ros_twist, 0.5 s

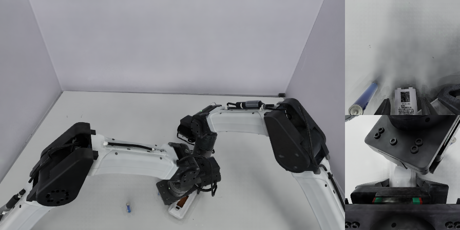R 242 -66 17, -40 21 -89, 50 87 -2, 50. L 219 -4 21, 37 12 -92, 47 -88 7, 35. Camera -165 1 671, 76 0 -66, 1 -100 2

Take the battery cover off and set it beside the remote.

right_twist: {linear: {x: 0.000, y: 0.000, z: 0.000}, angular: {x: 0.00, y: 0.00, z: 0.00}}
right_gripper: {position: 0.039}
left_twist: {linear: {x: -0.001, y: 0.000, z: 0.001}, angular: {x: 0.00, y: 0.00, z: 0.00}}
left_gripper: {position: 0.034}
